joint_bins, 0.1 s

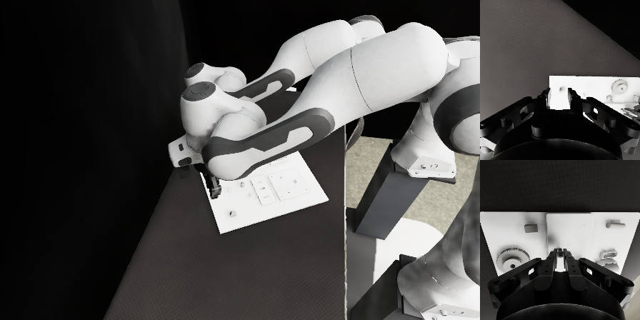R joints 25 55 -17 -67 14 104 18, 664 -84 57, -28 -6 -96, -79 -56 27, 11. L joints -15 20 11 -108 -4 127 -82, 621 207 186, -1 0 -100, 58 -81 -1, 32. Camera 407 676 890, 18 -63 -75, -96 -27 0

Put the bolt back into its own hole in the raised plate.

128 128 128 128 128 128 128 0 128 128 128 128 128 128 128 97
